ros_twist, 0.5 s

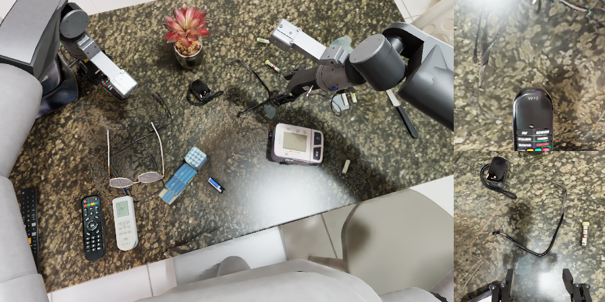R 452 -203 111, 35 36 -86, 71 -71 0, 62. L 615 245 56, 14 11 -98, -60 80 0, 44. Camera 146 3 748, 27 -6 -96, -21 -98 0

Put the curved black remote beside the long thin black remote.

right_twist: {linear: {x: 0.000, y: 0.000, z: 0.000}, angular: {x: 0.00, y: 0.00, z: 0.00}}
right_gripper: {position: 0.062}
left_twist: {linear: {x: -0.089, y: -0.026, z: 0.054}, angular: {x: -0.34, y: 0.05, z: -0.46}}
left_gripper: {position: 0.022}
